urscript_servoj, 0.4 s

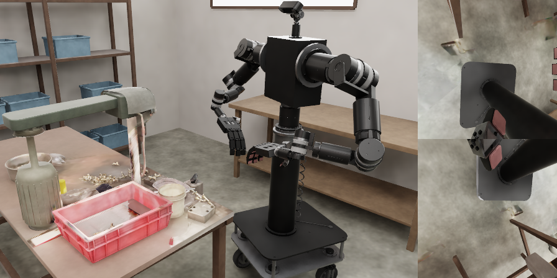R joints 110 -45 -129 -99 -60 -56 91, 258 -276 86, -69 44 -58, 71 57 -41, 117, tips -37 84 167, 69 210 227, 66 239 203, 64 257 170. L joints 66 56 136 103 71 47 66, 232 165 112, -80 -44 -40, -60 62 51, 117, tips -33 -92 163, 54 -218 212, 49 -244 186, 48 -262 154. Torso joints 65. Base. Camera 1241 1693 924, -36 -87 -34, -93 38 0
servoj([1.9198, -0.7915, -2.2451, -1.7345, -1.0529, -0.9692, 1.5841]) # right
rq_move(0) # right
set_thumb([-0.037, 0.084, 0.167]) # right
set_index([0.069, 0.210, 0.227]) # right
set_middle([0.066, 0.239, 0.203]) # right
set_ring([0.064, 0.257, 0.170]) # right
servoj([1.1509, 0.9797, 2.3780, 1.7953, 1.2465, 0.8155, 1.1510]) # left
rq_move(10) # left
set_thumb([-0.033, -0.092, 0.163]) # left
set_index([0.054, -0.218, 0.212]) # left
set_middle([0.049, -0.244, 0.186]) # left
set_ring([0.048, -0.262, 0.154]) # left
set_torso([0.065])
set_base([0.000, 0.000, 0.0000])

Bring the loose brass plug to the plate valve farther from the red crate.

set_index([0.070, 0.210, 0.227]) # right
set_middle([0.067, 0.239, 0.203]) # right
set_ring([0.065, 0.257, 0.170]) # right
set_thumb([-0.033, -0.092, 0.164]) # left
set_index([0.055, -0.218, 0.212]) # left
set_base([0.015, -0.011, 0.0171])
